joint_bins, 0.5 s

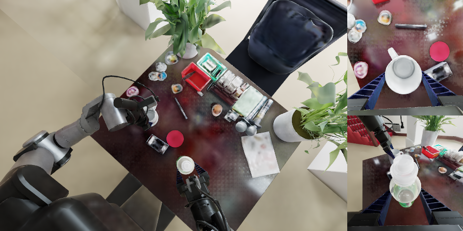R joints 5 -41 27 -129 -56 42 -125, 279 -29 163, 39 77 -50, 89 -46 0, 68. L joints -4 35 -6 -118 34 84 86, 342 262 93, 36 -13 -93, -34 -94 0, 89. Camera 278 38 932, 17 14 -97, 65 -76 0

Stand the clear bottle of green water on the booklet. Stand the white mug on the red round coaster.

128 128 128 128 128 128 128 139 128 128 128 127 128 128 128 187
